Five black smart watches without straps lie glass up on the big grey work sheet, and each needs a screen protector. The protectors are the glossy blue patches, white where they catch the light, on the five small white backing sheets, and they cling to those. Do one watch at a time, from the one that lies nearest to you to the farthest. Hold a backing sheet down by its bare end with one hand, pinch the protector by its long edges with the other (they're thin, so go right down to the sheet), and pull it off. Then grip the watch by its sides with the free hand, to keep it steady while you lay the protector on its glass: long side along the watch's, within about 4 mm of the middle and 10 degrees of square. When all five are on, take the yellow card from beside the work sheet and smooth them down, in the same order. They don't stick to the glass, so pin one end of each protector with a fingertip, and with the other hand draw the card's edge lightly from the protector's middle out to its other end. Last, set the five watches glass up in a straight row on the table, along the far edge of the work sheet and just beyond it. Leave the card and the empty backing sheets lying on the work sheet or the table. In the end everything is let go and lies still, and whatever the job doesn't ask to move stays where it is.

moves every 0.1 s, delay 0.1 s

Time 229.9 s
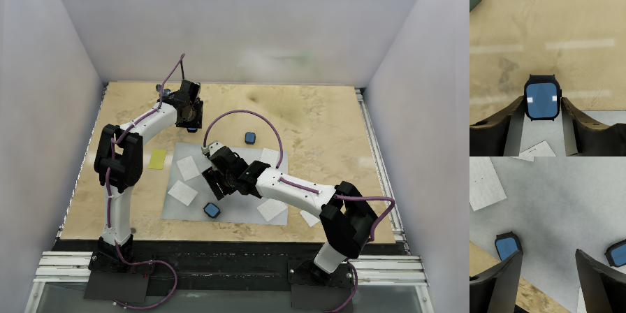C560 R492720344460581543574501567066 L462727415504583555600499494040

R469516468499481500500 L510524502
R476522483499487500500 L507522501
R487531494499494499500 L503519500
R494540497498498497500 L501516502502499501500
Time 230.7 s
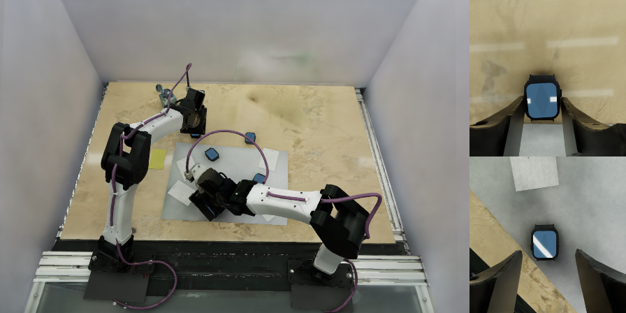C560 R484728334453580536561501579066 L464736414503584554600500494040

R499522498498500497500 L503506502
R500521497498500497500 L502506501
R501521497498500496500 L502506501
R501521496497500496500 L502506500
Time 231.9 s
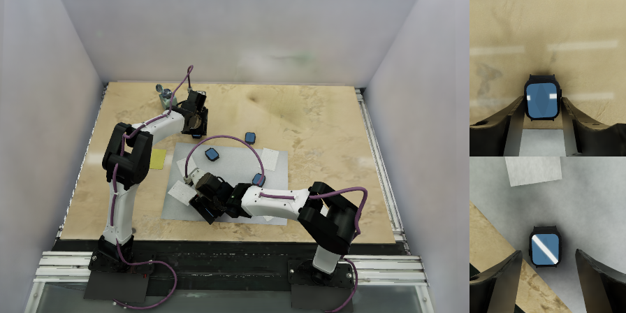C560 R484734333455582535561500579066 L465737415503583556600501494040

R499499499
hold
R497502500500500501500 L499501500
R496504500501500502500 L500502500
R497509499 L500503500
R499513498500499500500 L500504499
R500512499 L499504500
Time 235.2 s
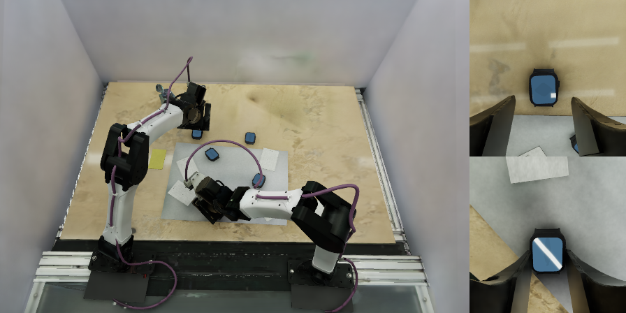C560 R483738332455583534561500579041 L465729414502584554600502494065

R509479495497500496495 L501470503504500498500
R509464500499501498505 L502469504505500498500
R505448506501502503500 L502469504505500498500
R508449521503507506500 L502470505505500498500
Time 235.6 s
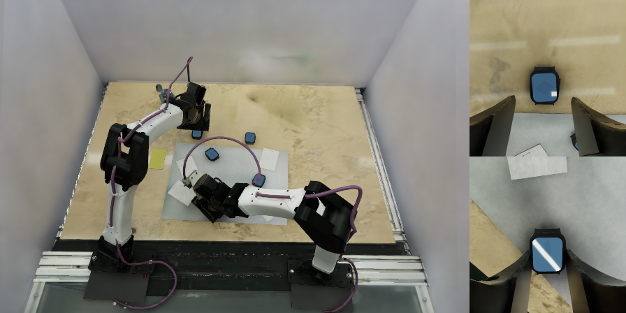C560 R484734332459585532561499580041 L465729414502584554600502494065

R514458534504511507500 L502476505504500498500
R534481552502518504500 L501488502
R549498564499523501500
R557500573499527500500 L497512495497498501500
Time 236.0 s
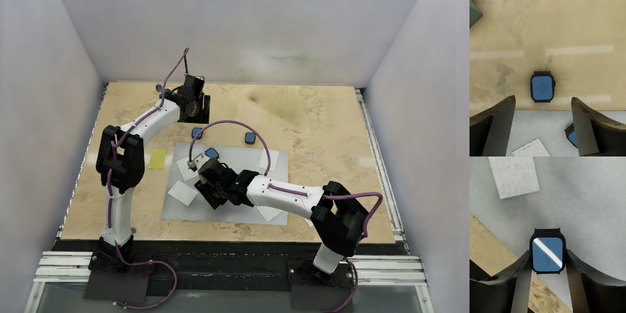C560 R488724342458582539569501573041 L466719416504581559600499494065

R559500576499528500500 L495514494496496501500
R556500576499528500500 L495515486496486501500
R555501575499529501500 L495516477495478501500
R556501574499530501500 L502515462494465502500
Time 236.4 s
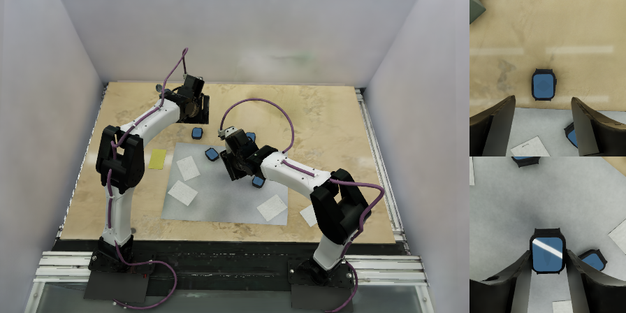C560 R506725367472583548587501549041 L465720415501582558600499500065

R558501573499530501500 L509514448492457502500
R558500572499530500500 L518508440493453501500
R559499572500531500500 L522501440495452501500
R551499564502527500500 L522500456499459500500
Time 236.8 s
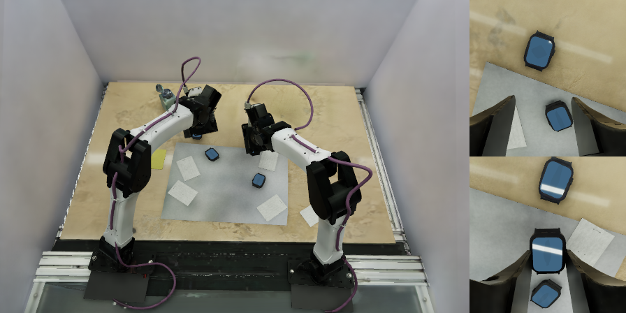C560 R521726391486583553597502522041 L472721401483585550594499534065

R544500557503524500500 L520508468500465501500
R530509537503517500500 L509530480499476504500
R519517524504513500500 L503544489498484506500
R509523508502508499500 L494549493498490507500
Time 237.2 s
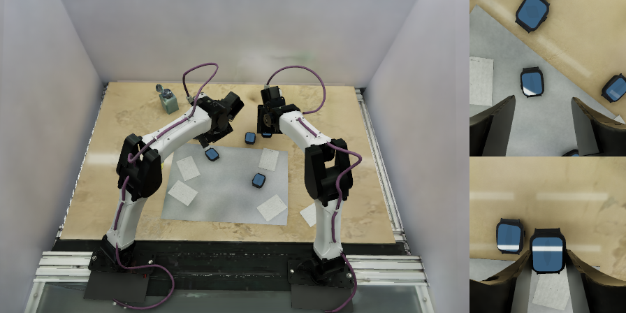C560 R532727408497582557600503502041 L483716393475585547581491558065

R503524505503506499500 L491549494498494508500
R503523501502505499500 L489547493497496509500
R502522499502505498500 L491543494497498509500
R503517500502504498500 L493538494497499508500
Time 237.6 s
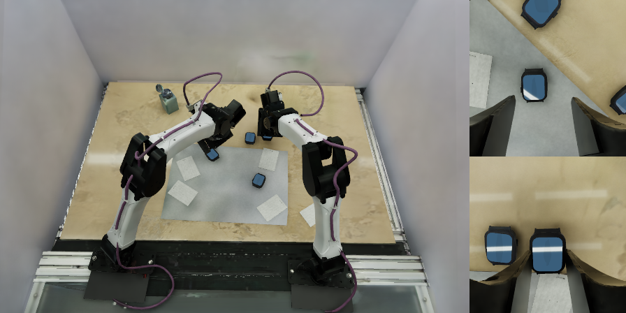C560 R533733409499583556600502499041 L482723392470584545577493564065

R503512501502504499500 L492536493496499508500
R504509502502504499500 L492533492496500508500
R505508502502504499500 L492532493496500508500
R505508501502504499500 L491531492495500508500
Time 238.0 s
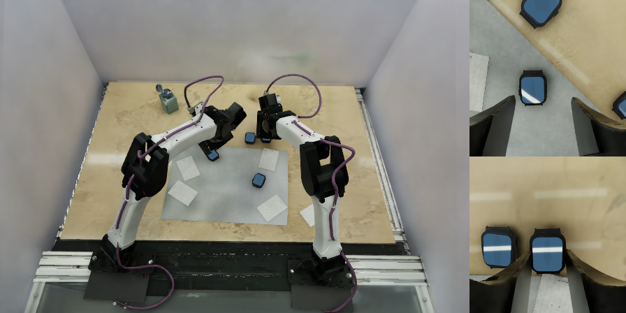C560 R532736408499583556600502499041 L482726392470584546576492564065

R505507501502504499500 L491529492495500508500
R505507500502504499500 L491529492495500508500
R506506500502504499500 L491528492495500508500
R505506500502504499500 L491528492495500508500
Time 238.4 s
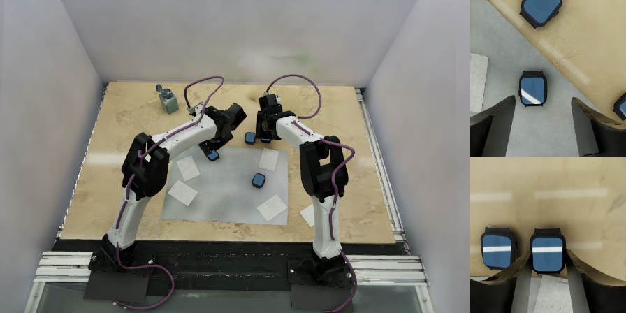C560 R532737409500583556600502498041 L482726392469584546576493564065

R505504501502503499500 L492526492496500507500
R503500503502502499500 L494517494497500505500
R501498503 L498504498
R501498501 L501496502
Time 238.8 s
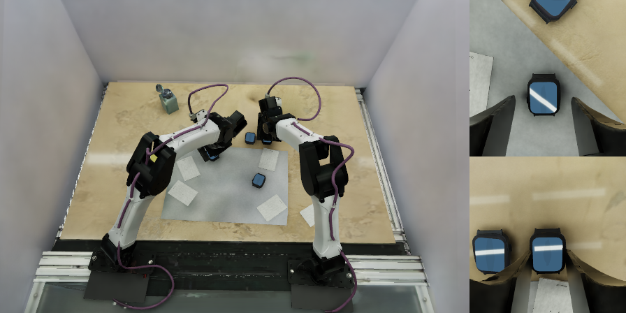C560 R534738408502582557600501496041 L480734390464584542577501564065

L501495502
L501495502
L501495502
L501496502
L502496502
L501496502
L501496502
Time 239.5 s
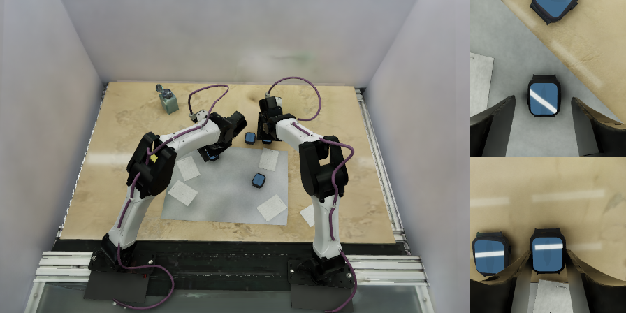C560 R534738409503582557600500495041 L480734390463583542577501564065

L501497501
L500497500
hold
hold
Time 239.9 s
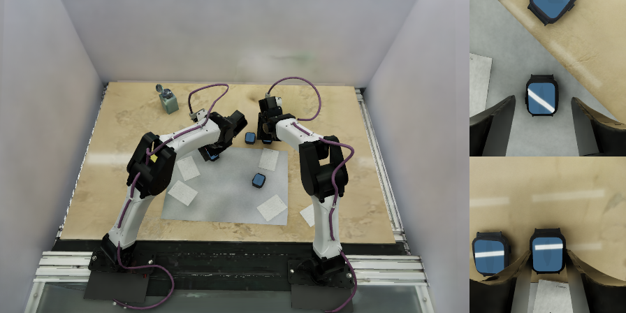C560 R534738409503582557600500495041 L480734390464583542577500564065

hold
R500500500 L501502501
R499501500 L502506502501500499500
R500502500 L502510501
R500503500 L501514500
R500503500 L500515498
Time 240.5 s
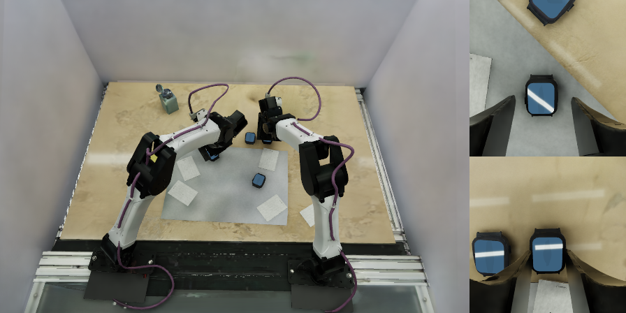C560 R534738409503582557600500495041 L481734391464583543577500564065

R499503500 L498516496499500501500
R499502500 L497515496
R499502500 L498513496
R499502500 L498513496
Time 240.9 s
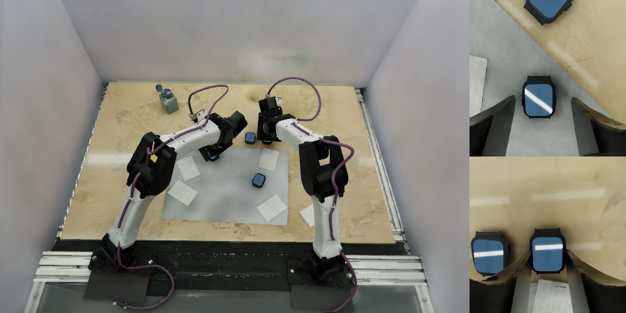C560 R534739408503582557600500495041 L481735391465583544577499564065

L497513495
L497513495
L497513495
L497512496
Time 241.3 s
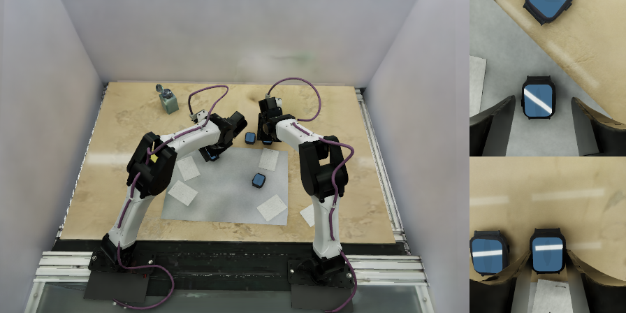C560 R534739408503582557600500495041 L481736391465583544577499564065

L499508498
L500505499
L500504499
L500504498
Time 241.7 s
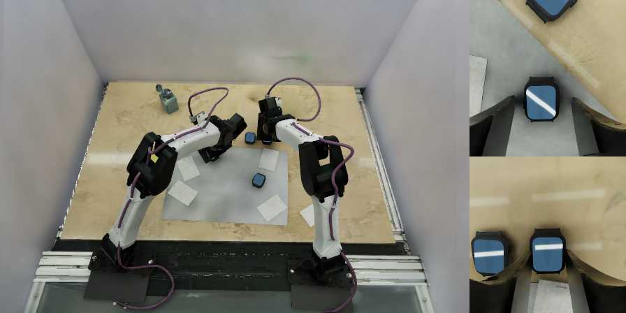C560 R534739409503582557600500495041 L481737390464583543576499564065

L500503499
hold
hold
hold
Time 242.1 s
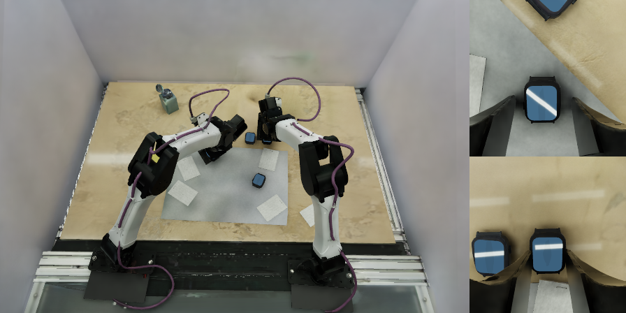C560 R534739409502582558600500495041 L481738390464583543577500564065

hold
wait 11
R500500500500500500517 L500498500500500500482
R500499500500500500517 L500498500500500500482
R499493503501500501514 L500498500500500500484
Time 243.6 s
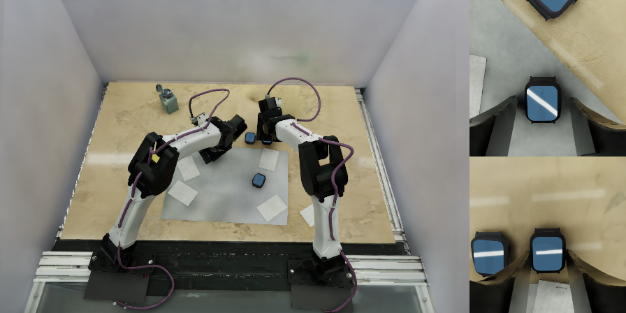C560 R534739409503582557600500495049 L480738390464583542577501564054

R499486506502500501500 L500498501
R503480500499500500500 L501498501500500500495
R507474493496500499500 L501498501
R509457497499499501500 L501498501500500500495
